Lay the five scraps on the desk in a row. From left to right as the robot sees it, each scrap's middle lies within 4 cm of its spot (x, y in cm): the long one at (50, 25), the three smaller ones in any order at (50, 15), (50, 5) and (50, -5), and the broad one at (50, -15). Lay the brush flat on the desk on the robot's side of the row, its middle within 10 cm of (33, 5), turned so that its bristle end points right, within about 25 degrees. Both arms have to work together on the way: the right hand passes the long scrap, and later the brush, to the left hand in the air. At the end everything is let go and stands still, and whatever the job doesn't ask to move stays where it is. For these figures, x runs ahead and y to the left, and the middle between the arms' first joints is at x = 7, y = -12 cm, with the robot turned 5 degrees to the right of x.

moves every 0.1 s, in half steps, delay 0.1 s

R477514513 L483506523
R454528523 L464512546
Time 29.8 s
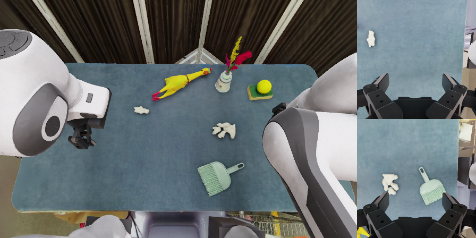C568 R568634289502600499492499400084e557549171 L440635296498600498493498400085e433549181

R437538532 L453518563
R421550537497502501467 L446522571498500490500
R418556540497502501467 L449526575497500480500
R414560542496502503470 L451526576496500473500
R414560542496502503479 L453526568496500469500
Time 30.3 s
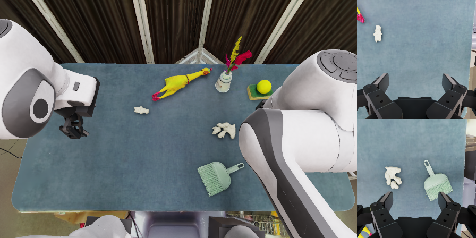C568 R558639294503600500494501400067e557547177 L433636304503600498495499400085e432546189

R413558544496502503489 L454526561498498465500
R414556547 L455524555498498465500
R412554550498502504500 L454524539499498463500
R412554550 L451524524499498463500
R410556550495500504500 L451526510499498463500
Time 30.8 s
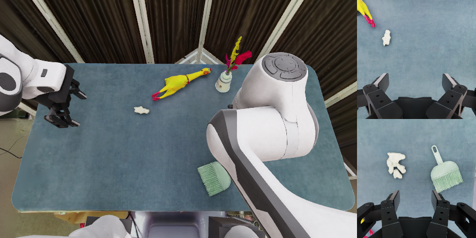C568 R543648301504600501495501400051e556543189 L423640312525597498497499400085e429543201

R410556550 L456522490498500465500
R408558549 L460518477497500462500
R407558550 L463516467497500462500
R407558550496502503500 L466514462499500463500
R409558551 L468512458499500463500
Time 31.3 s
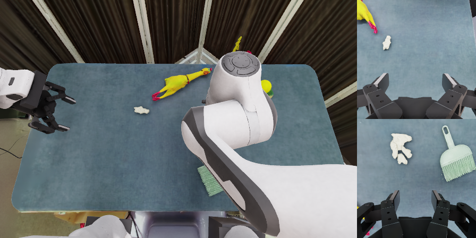C568 R529656309503600501497501400051e555541204 L414644309546589499500499400085e426542206

R412558550496500503500 L471512457500500462500
R414560551 L468512454501500464500
R414560551 L464514449500500466500
R414562551498500499500 L459516444502500467500
R414562551 L472512463502500476500
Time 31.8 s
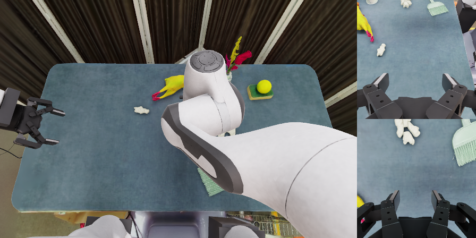C568 R514665316501600500498500400051e552542220 L408646299564577501502499400085e423542208

R411562552497500501500 L484508483501500485500
R411562552 L498502499499502493500
R411562552497500501500 L503500506498504495500
R411564552 L503500506500504496500
R411564552500500500500 L505500507
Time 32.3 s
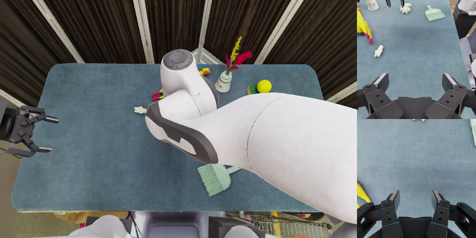C568 R499673324501600500499500400051e549547237 L404647295569573502503500400085e422542210

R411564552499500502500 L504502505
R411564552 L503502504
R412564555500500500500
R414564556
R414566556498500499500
